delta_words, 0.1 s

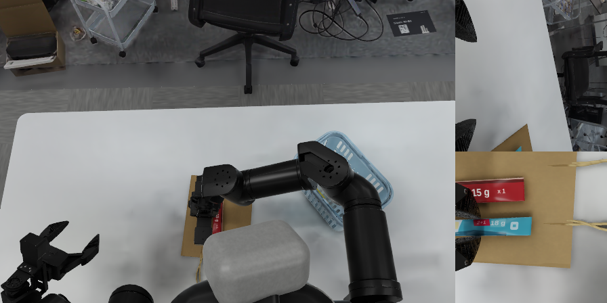R -95 1264 308, -11 99 0, -99 -11 4, 22. L -407 1106 237, 32 57 76, 93 -3 -37, 92. Camera 1295, -1 92 38, 100 1 0

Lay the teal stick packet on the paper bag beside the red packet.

R right 2 down 5 near 2 tipaway 0 open 25
